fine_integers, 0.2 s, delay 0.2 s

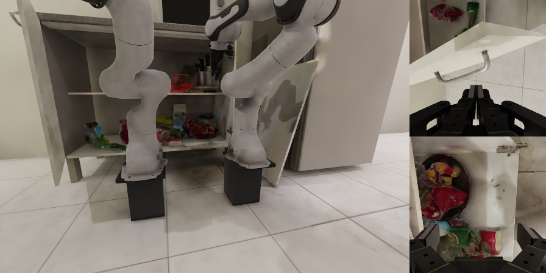R 328 -173 453, 37 0 -93, -93 0 -37, 85. L 9 625 703, 48 -1 -88, -88 0 -48, 1. Camera -726 129 353, 95 -21 -25, -22 -98 0
32769,-17251,45268,-20052,20136,-3861,8459,926,62513,70331,-19372,19519,-5071,124

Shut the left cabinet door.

32774,-17254,45275,-20042,20141,-3863,8499,124,62254,69226,-19540,19412,-5002,29
